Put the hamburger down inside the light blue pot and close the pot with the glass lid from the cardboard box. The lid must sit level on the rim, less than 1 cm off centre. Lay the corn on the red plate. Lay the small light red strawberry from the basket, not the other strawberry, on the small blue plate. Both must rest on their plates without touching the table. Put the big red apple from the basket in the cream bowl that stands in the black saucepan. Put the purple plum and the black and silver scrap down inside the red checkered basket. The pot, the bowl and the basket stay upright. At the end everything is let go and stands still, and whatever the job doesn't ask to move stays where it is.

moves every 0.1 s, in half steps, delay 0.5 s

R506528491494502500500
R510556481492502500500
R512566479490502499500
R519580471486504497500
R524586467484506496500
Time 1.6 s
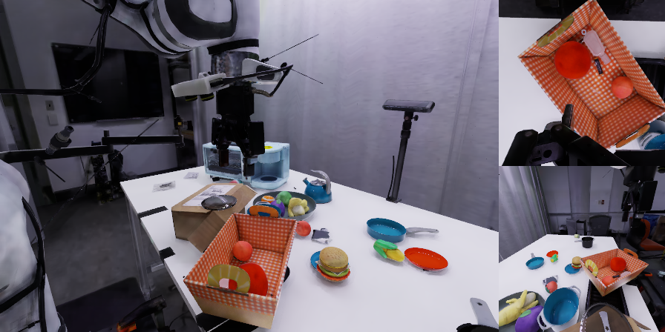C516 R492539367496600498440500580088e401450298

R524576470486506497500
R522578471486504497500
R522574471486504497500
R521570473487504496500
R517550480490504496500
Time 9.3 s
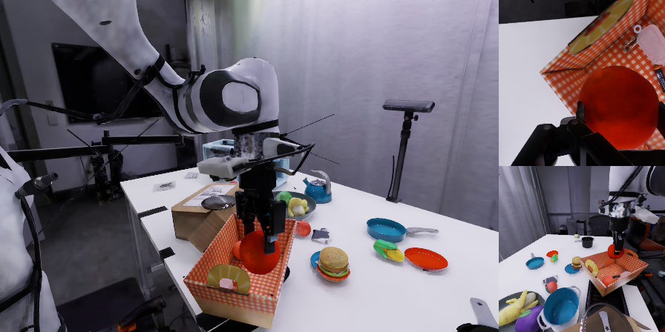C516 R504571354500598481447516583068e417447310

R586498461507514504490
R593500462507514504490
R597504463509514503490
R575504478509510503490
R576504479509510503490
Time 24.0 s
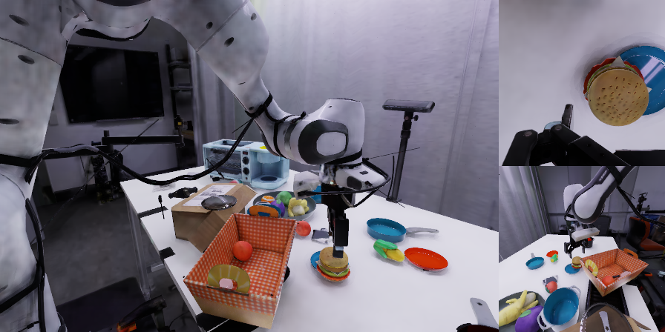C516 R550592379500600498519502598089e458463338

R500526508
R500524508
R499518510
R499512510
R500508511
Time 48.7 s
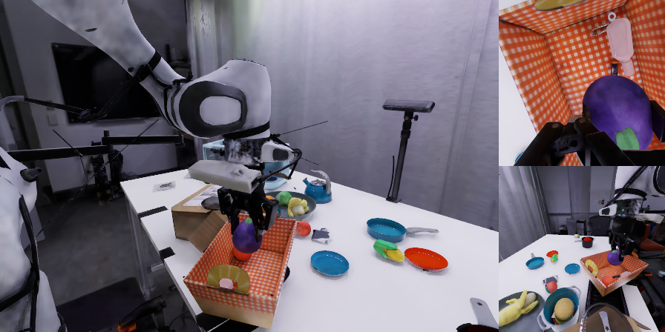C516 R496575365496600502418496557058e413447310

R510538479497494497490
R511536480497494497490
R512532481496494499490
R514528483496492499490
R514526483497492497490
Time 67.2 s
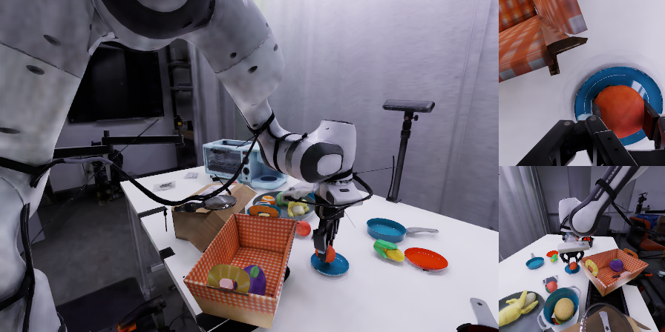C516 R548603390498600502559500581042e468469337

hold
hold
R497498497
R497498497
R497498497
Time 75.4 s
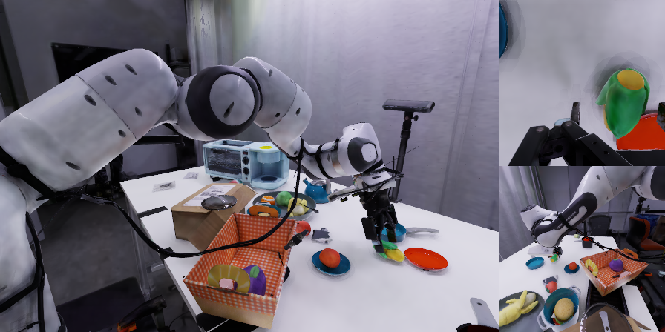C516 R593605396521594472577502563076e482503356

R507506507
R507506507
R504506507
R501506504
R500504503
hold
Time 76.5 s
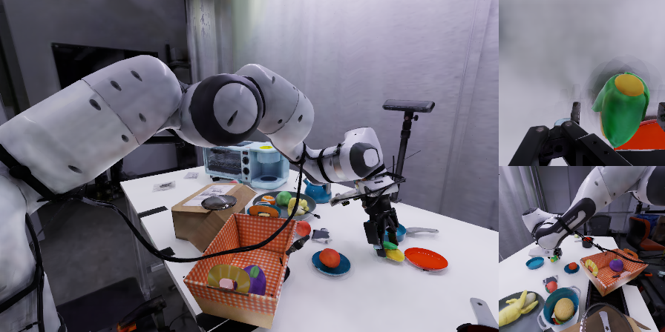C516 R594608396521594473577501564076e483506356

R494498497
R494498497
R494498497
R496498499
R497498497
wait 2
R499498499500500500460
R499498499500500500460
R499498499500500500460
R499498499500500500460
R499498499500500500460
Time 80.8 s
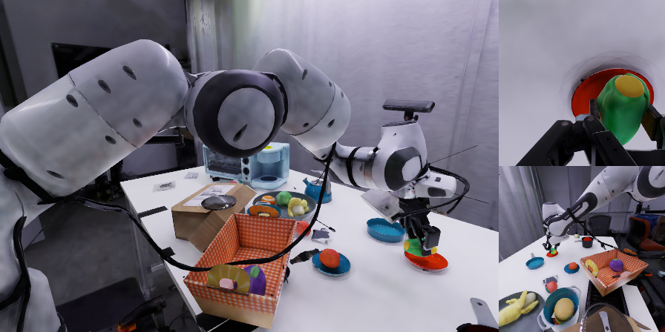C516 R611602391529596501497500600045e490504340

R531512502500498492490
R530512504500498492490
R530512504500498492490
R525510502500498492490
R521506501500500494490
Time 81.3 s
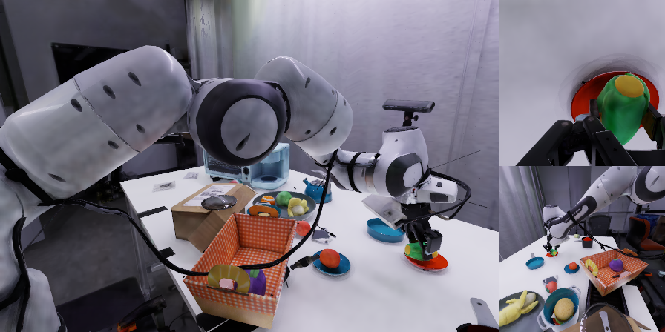C516 R612605391530595502494500600045e491506340

R514498503
R509492503
R501494501
R497496500
R496498499
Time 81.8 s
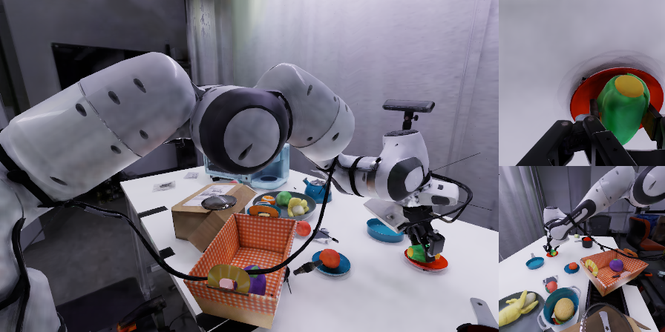C516 R615607391532595502493501600045e492509340

R493500499
R493500499
R494500497
R494500497
R494500497
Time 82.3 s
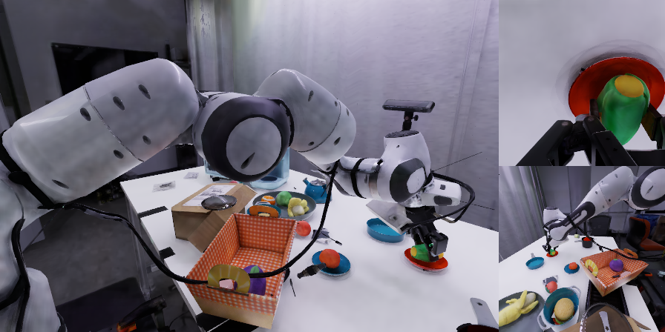C516 R617606391534594502493500600045e492511340

R496498499
R497498500
R497498500
R497496500500500500536
R497496500500500500536
R497496500500500500536
R497496500500500500527
R497498500500500500518
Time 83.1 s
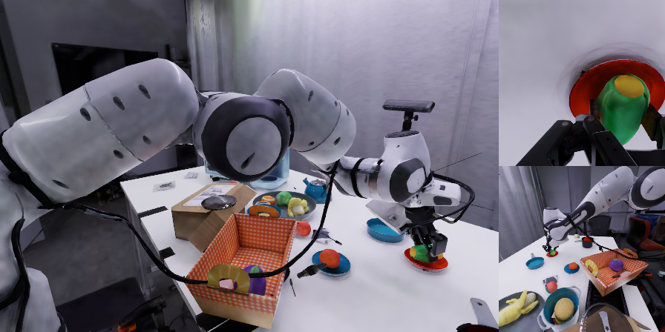C516 R616607391533594502493500600045e492511340

R497498500500500500509
hold
R496502499
R497502497
hold
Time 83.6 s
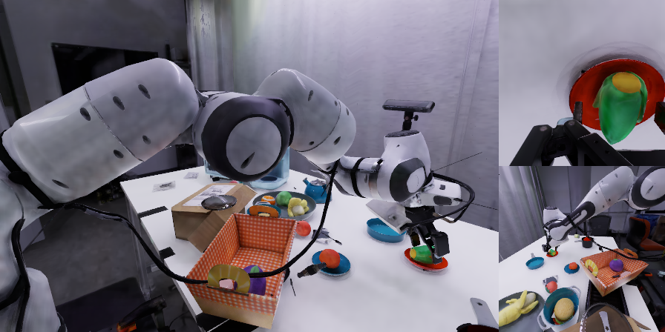C516 R616606391533594502493500600076e492511340

hold
hold
hold
R482466504
R463432509500504503500
R441416521502506507500
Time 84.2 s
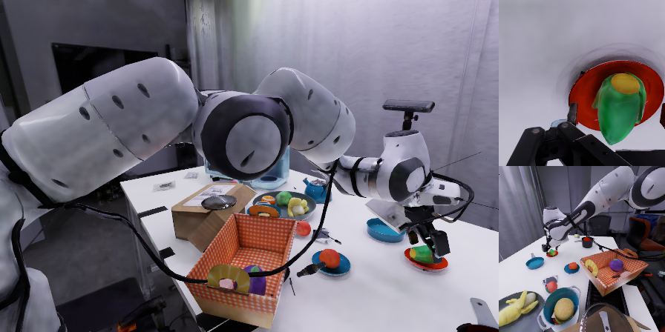C516 R616606391533594502493500600081e492510340

R423414531502510510500
R406436537503512514500
R397460542503514517500
R402480541504514518500
R403494542504514518500
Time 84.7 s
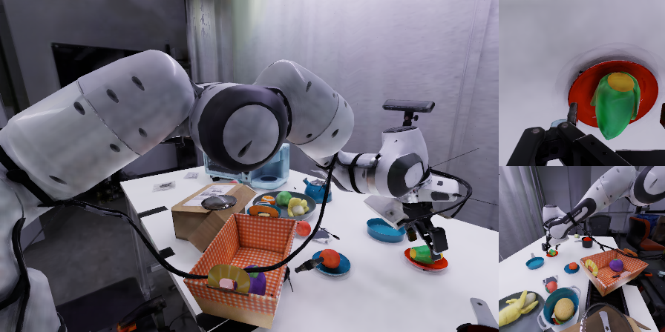C516 R614602392533594502494500600081e491506340

R404500544506514517500
R404500547506514517500
R426500536506512514500
R424496538506512514500
R421496541504514515500
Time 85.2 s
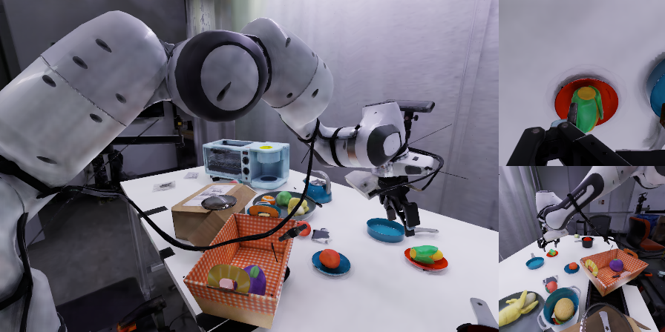C516 R600591399527596500502500600081e484492342

R413498546506514517500
R430496541504510513500
R427496543504512513500
R423496545504514515500
R414498551506514517500
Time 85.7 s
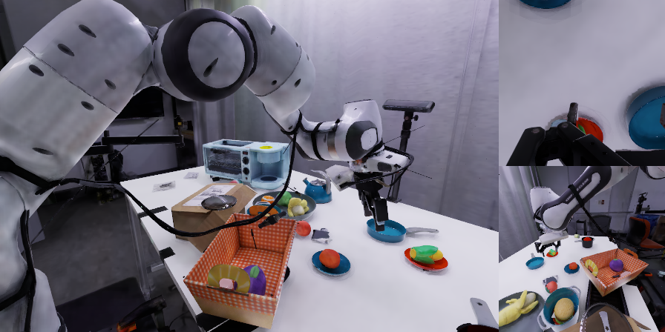C516 R586591406520598499509499600081e479486344

R431496542504510513500
R430498543503512514500
R431498542503512514500
R430500543504512515500
R437500542504512513500
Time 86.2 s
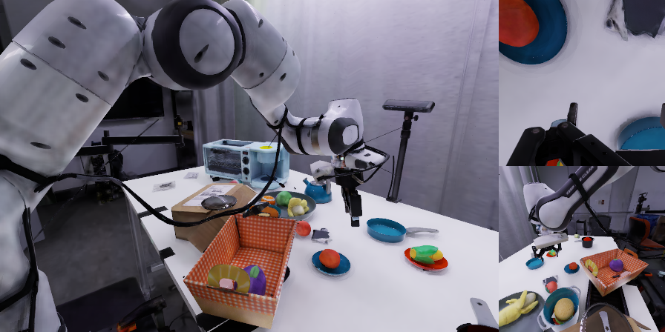C516 R572591413513599499517499599081e475482346

R454498533504508510500
R462502527504508510500
R468504524504506510500
R472508523504506510500
R475508523504504507500
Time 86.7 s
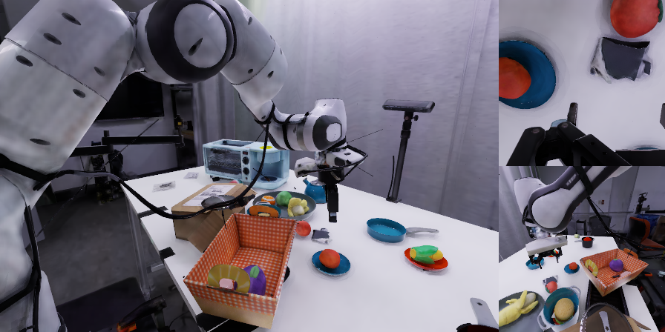C516 R560592420507600498524500597081e472480349

R476508524504504507500
R476506524504504507500
R478506526504504507500
R479506524504504507500
R483504523504504507500
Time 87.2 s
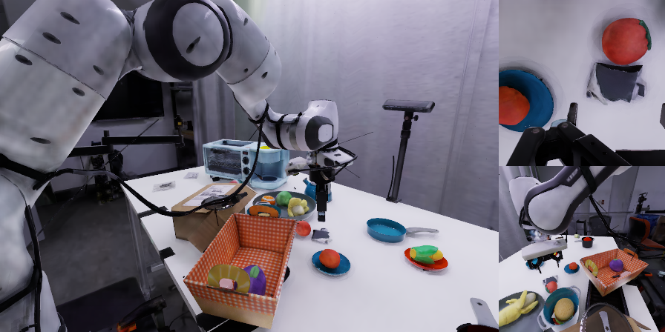C516 R554593423504600498527501596081e470479350

R489502520506504506500
R493500518506502506500
R495500517504502504500
R495500517504502504500
R495500517504502504500
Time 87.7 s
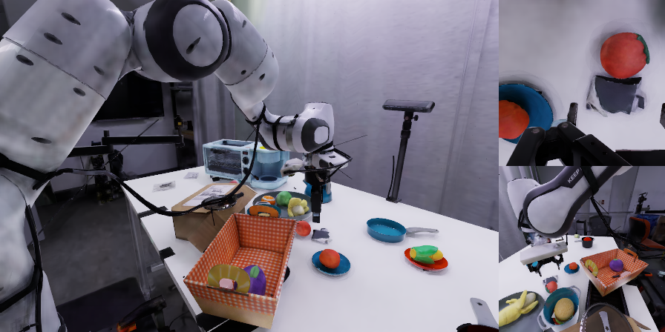C516 R550594424502600497529502596081e470479350

R496500516
R499498513
R503500508
R506500506
R507500504
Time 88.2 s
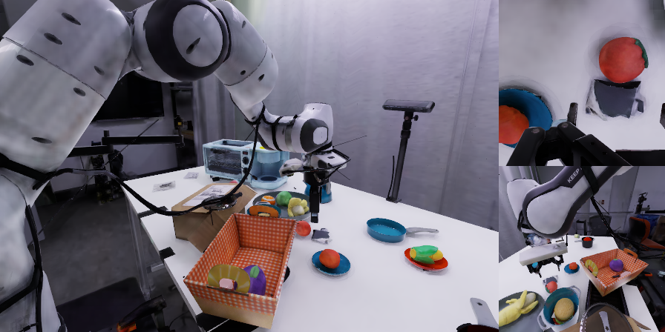C516 R549595425501600498530502595081e470479351

R506502503
R506504503
R503506503
R503506503
R501504501
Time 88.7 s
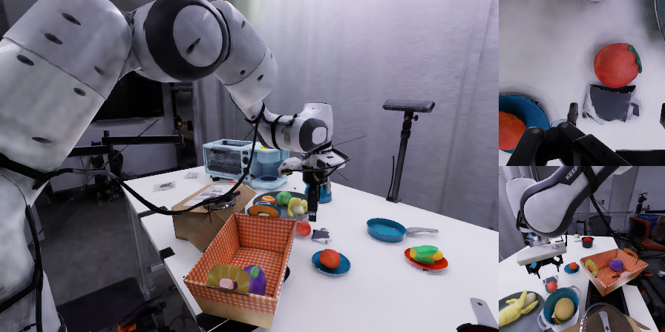C516 R549594426500600499531501595081e469479351

hold
hold
hold
hold
hold
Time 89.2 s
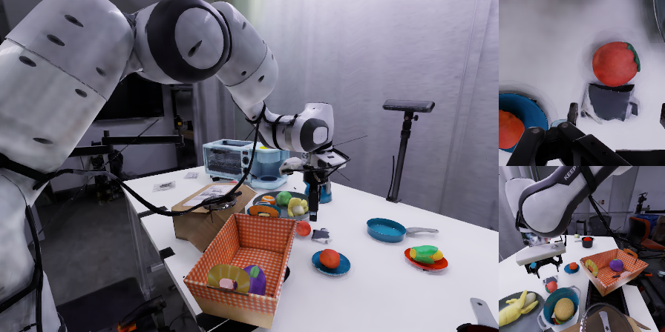C516 R549595426500600499530501595081e470480351

hold
R500526497500502500508
R500550494500504500508
R503566494500506500505
R506556497
R510552498503506497500
R513542501503506494500
R513536501503504494500
R513532501503504494500
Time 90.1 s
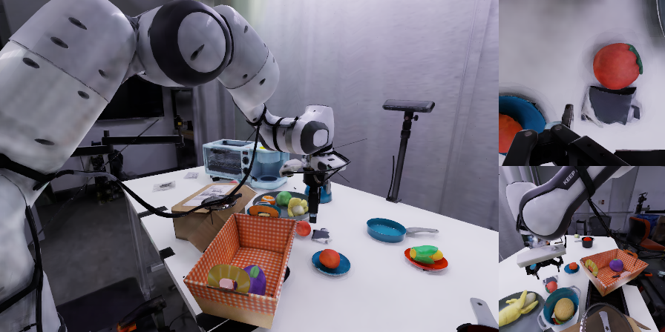C516 R549597426499600499530502595089e471481352

R513528501503504494500
R513526501503504494500
R513524501501504496500
R513524501501504496500
R514522503503504494500
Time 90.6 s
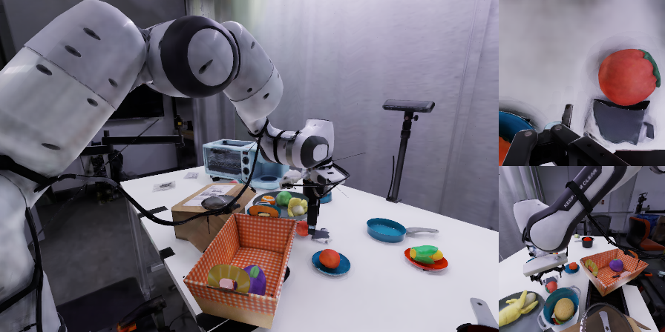C516 R548606426498600499531502595089e473485353

R514516503503504494500
R514512503501504493500
R513506501501504493500
R514504503501504493500
R513504501501504493500
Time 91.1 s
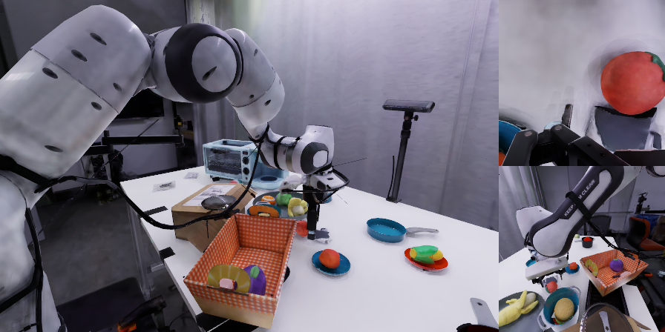C516 R548610425497600499531502595089e474487354

R513504501500504494500
R508504500
R506504500
R503504500
hold
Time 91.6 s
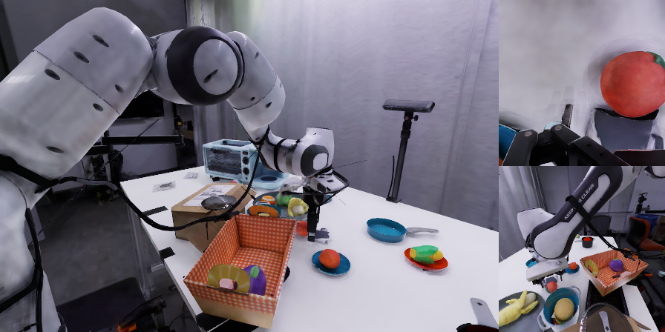C516 R548612426498600499531502595089e474487354

hold
hold
hold
hold
R500498500500500500460
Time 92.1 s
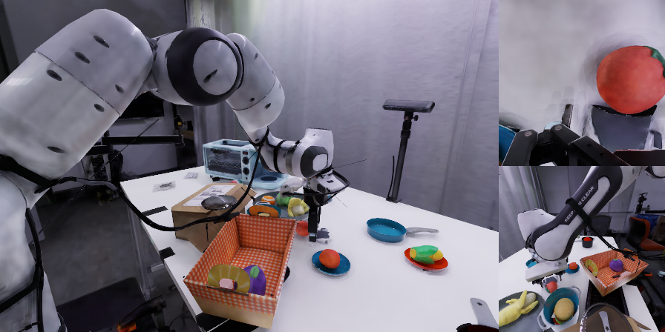C516 R549612426500600499533501594089e474488355

R500498500500500500460
R500498500500500500460
R500498500500500500460
R501498499500500500460
R499502496500500500460
R499502496500500500460
R499502496500500500460
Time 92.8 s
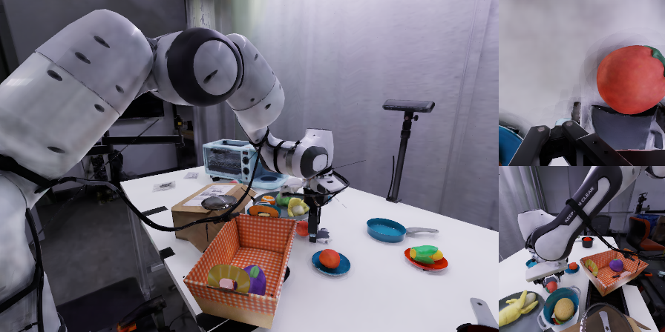C516 R549612426500600499533501594070e474488355

R499502496
R499502496
R499502496
R499502496
R499502496
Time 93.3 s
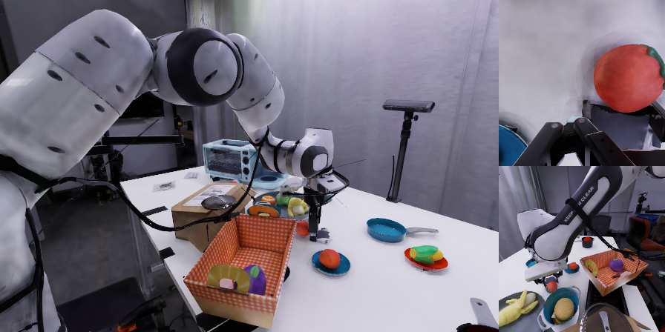C516 R550612426500600500533500594058e474488355

R499502496
R499502496
R497502497
R497502497
R497502497
R497502497
R497502497
R497502497
R497502497
R496502499
R496502499
hold
R494456497
R494408497499496501490
R487380490499490501490
R477358486500484503490
R454358467500472503490
R437366450500462503490
R421378435500452503490
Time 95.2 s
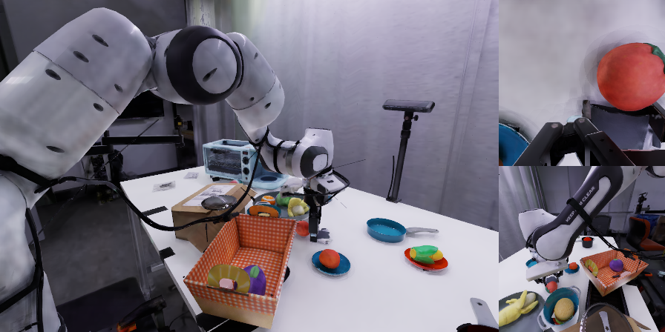C516 R550611425501600500533500594058e473486354

R411384425500448503490
R406388419500446503490
R403390416500444503490
R400394416500444503490
R398396418501444504490
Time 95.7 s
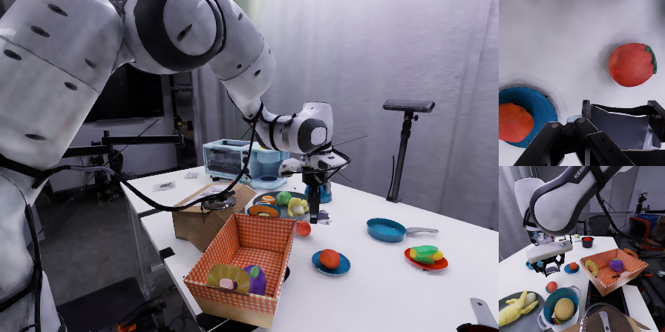C516 R546592421501600500521500598058e467474347

R401408424503450503490
R409418430504454504490
R419432443504460504490
R421446446504462504490
R421456446507460504490
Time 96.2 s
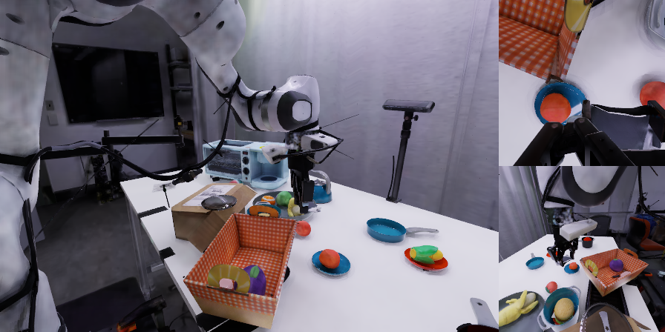C516 R533577406501600498487502599058e452459335

R426462450507464504490
R427470449507464504490
R429478447507462501490
R441480460508468500490
R452494470511472500490
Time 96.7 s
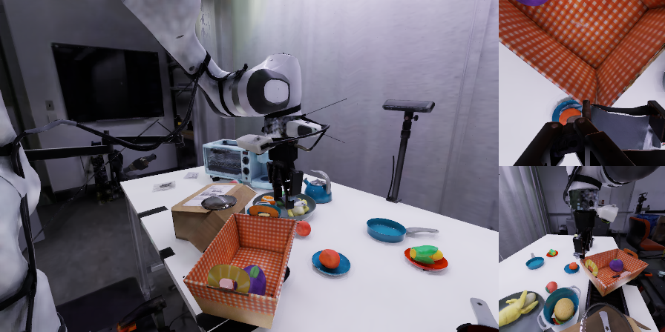C516 R519568393501600497460504592058e435450326

R460504478511476500490
R470530490511482500490
R480550500511486500490
R489542511511490500490
R497550520510494501490
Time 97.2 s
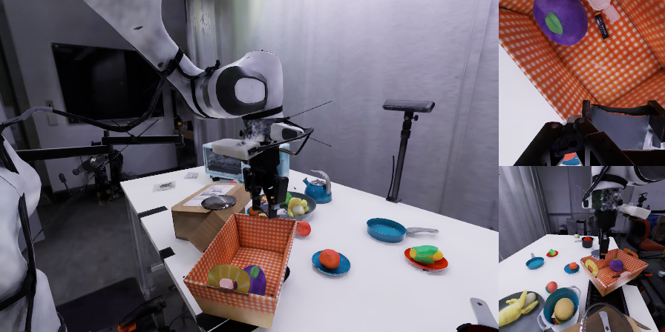C516 R506568380500600495441504581058e423447319

R505558527510496501490
R510568530510496501490
R512556531509498503490
R515552531507498501490
R519542529506498500490
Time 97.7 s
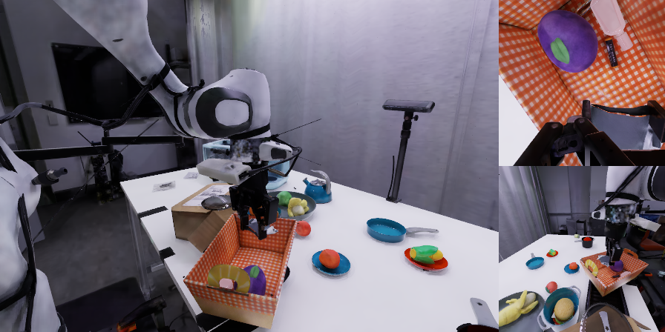C516 R500578374501600496434504575058e420447318

R522534529506498500490
R522528527
R523522525
R524516524
R524512524
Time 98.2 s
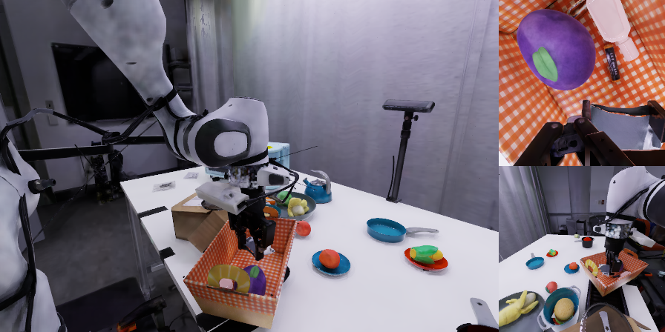C516 R498590374500600498433502574058e428448322

R526510522
R526508522
R526508522
R526504522
R526498519
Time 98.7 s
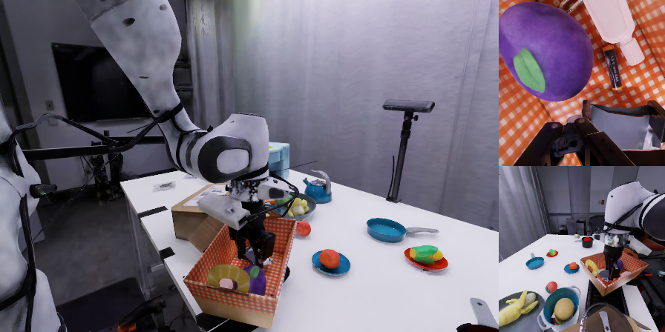C516 R498597375499600498433500574058e434449325

R527494521
R527490521
R527488521
R527488521
R523490519
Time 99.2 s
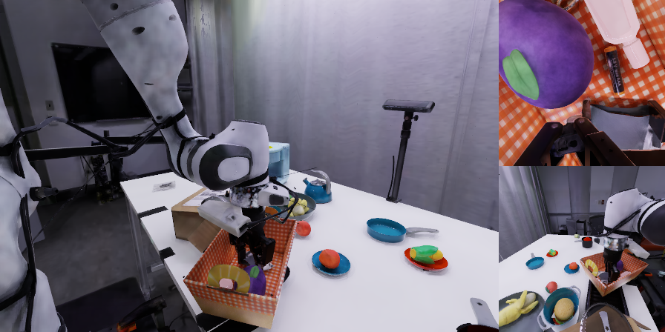C516 R497601375498600498432500573058e437450326

R516494518
R507498513
R500500506
R499502501
hold
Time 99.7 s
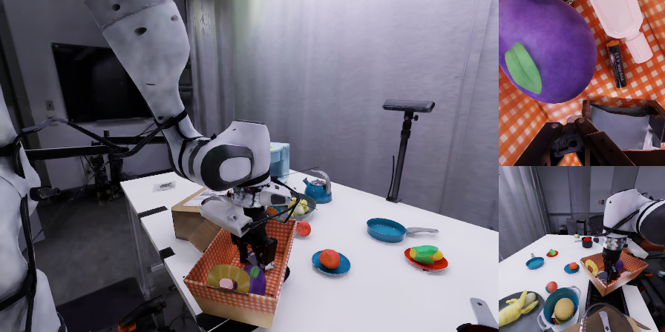C516 R499600376499600499432500574058e438451326

R499500496
R499498496
R497498497
R497498497
R497498497
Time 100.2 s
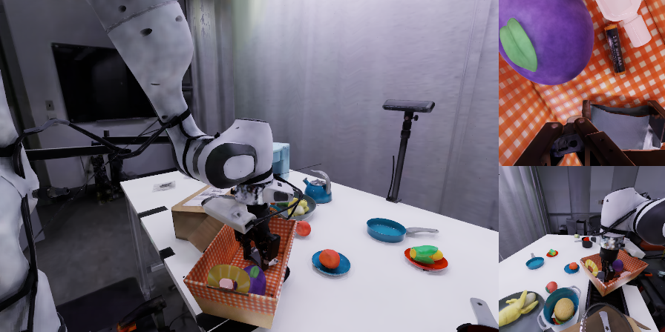C516 R501600378500600500433500574058e439451327

R497498497
R497498497
R497498497500500500521
R499498499500500500521
R499496499500500500521
R499496499500500500512
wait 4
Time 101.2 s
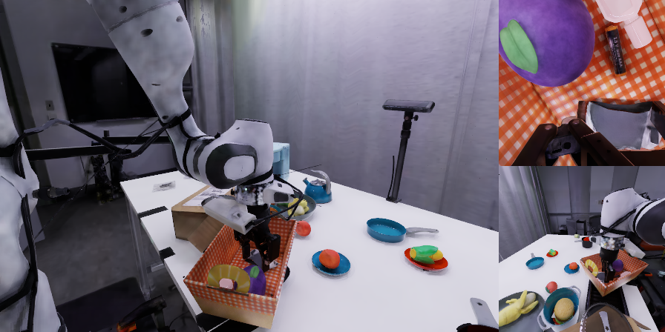C516 R501600378500600500433500574071e439451327

hold
hold
hold
hold
R497456500500504500500
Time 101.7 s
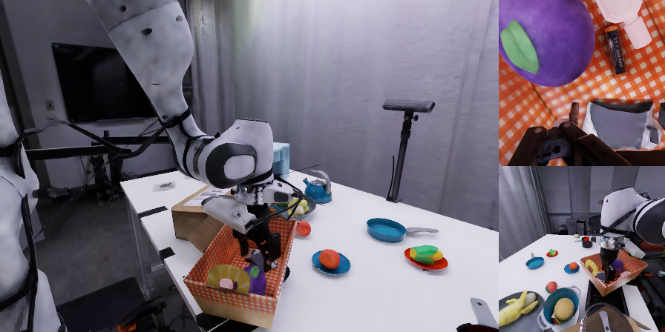C516 R501600378500600500433500574078e439451327

R497410503500508500500
R494378511501524499500
R492358523503538497500
R485368530503546497500
R479386533503550500500
R476404536503552500500
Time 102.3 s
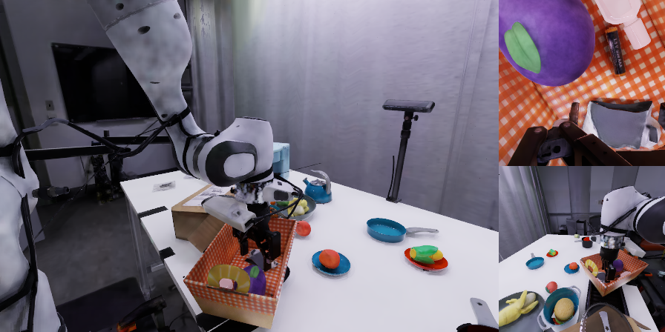C516 R501598377499600499433500574078e436450326

R481416537504554501500
R481426543503554503500
R479434547503554503500
R475446557503554503500
R473458565503554503500
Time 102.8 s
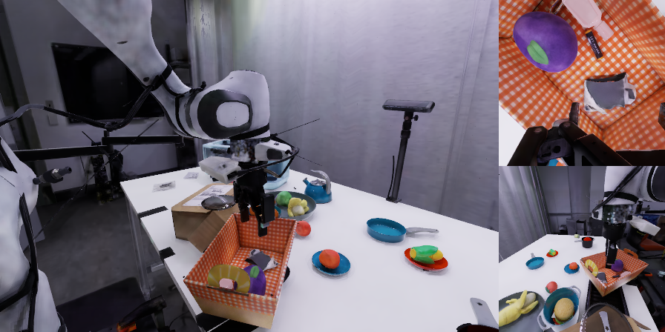C516 R500575379501600498452502588078e420447318

R466474575504554504500
R464486583504554504500
R462496588504554504500
R460502592504556504500
R459508597503556506500
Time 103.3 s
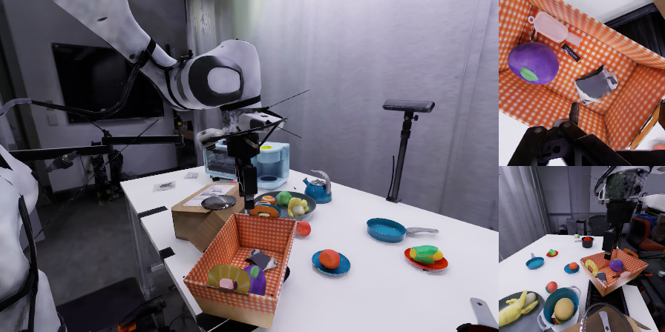C516 R496562385502600498483502599078e412447315

R459510600504554507500
R459512602504554507500
R460512604504554507500
R459516605504552507500
R463518601504548507500
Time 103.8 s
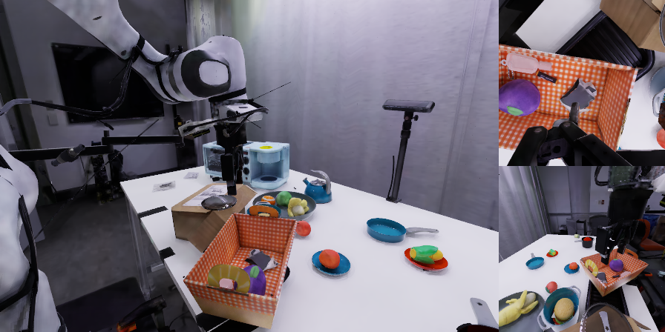C516 R489558396503600498517501599078e411447317

R471518587503538506500
R480524575503528506500
R485526564501520504500
R488528558501516504500
R492526554503512503500
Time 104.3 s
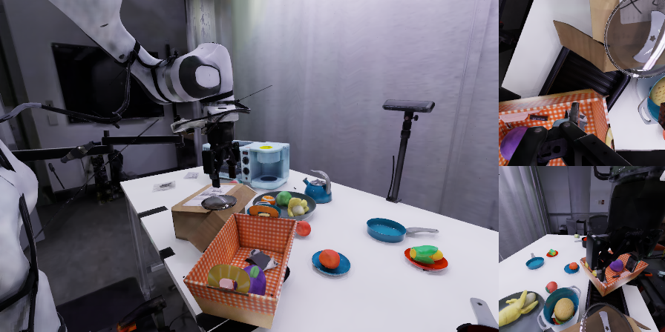C516 R481559411503600498549500587078e414447321

R494524552503508503500
R495522548504508501500
R496520547504506501500
R495520545504506501500
R495520545504506501500
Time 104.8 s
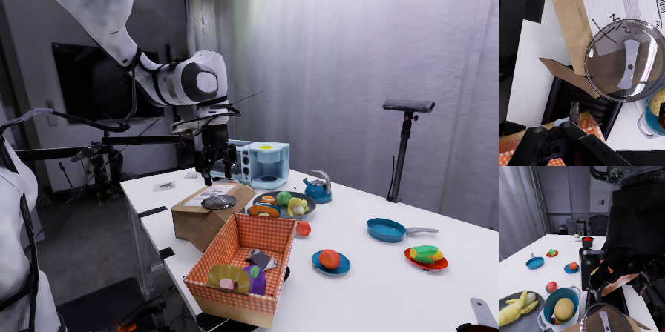C516 R476561419501600498562501578078e419448325

R496518541506504503500
R499514538506502503500
R502512533
R503510531
R502510530
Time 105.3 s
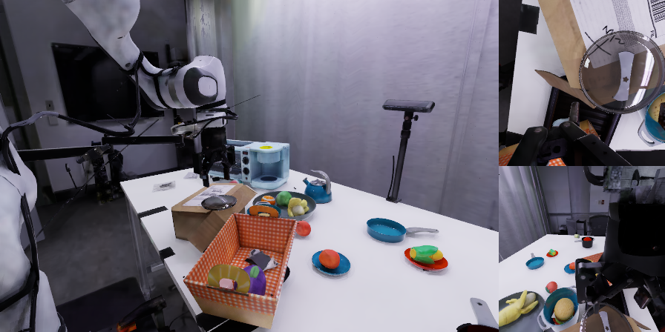C516 R474563422501600497566502575078e422448327

R502510530
R500510525
R502508518
R502504510
R501500504
